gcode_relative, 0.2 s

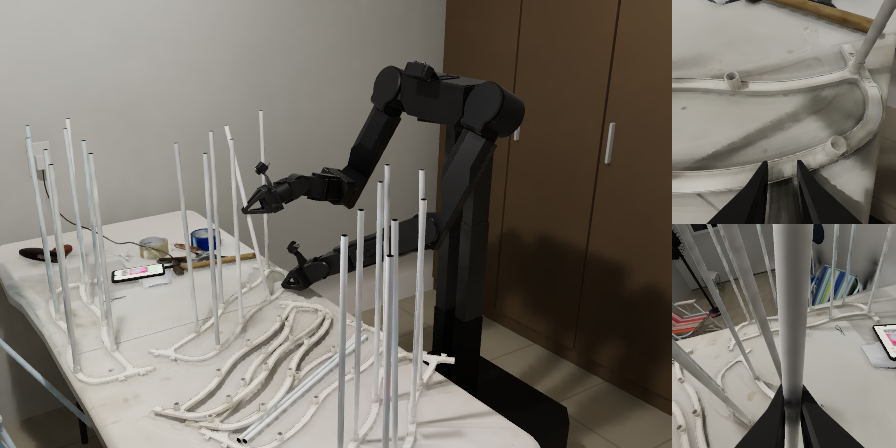R 538 -201 281, 94 -12 -32, -17 -97 -14, 10. L 412 -205 20, 41 -73 -54, -87 -49 1, 22. Camera 1376 1486 921, -53 -78 -34, -83 56 0

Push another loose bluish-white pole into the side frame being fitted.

T1 G91 G1 X-7.7 Y14.7 Z1.6 A-2.9 B-1.6 C0.0 S0.0
T2 G91 G1 X0.2 Y0.0 Z1.2 A-0.1 B0.1 C0.1 S23.1
